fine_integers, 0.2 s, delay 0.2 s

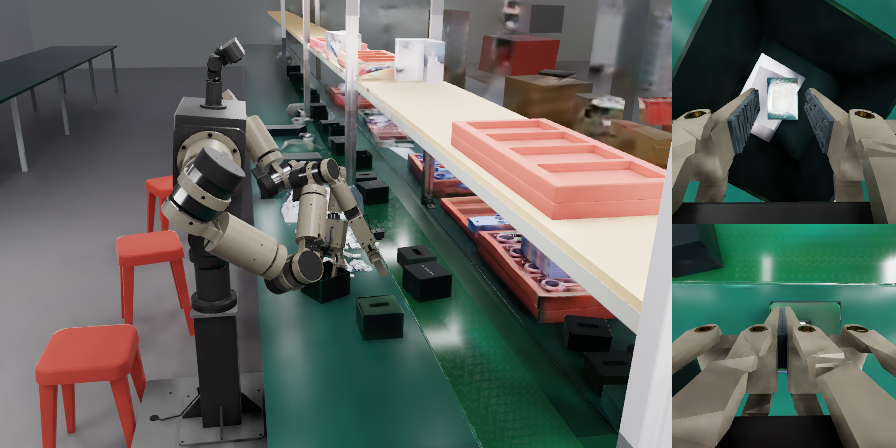R 431 -238 157, 44 0 -90, 0 -100 0, 0. L 307 -30 42, -18 -30 -94, -86 51 0, 39. Camera 93 -1769 858, 13 93 -34, 99 -14 0
43086,-23770,15713,-30580,-9,-7078,0,30712,-2955,4230,14044,-24517,2482,3917

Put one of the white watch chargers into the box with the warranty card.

43088,-23767,15726,-30590,-12,-7093,36,30718,-2966,8732,14039,-24511,2474,3986
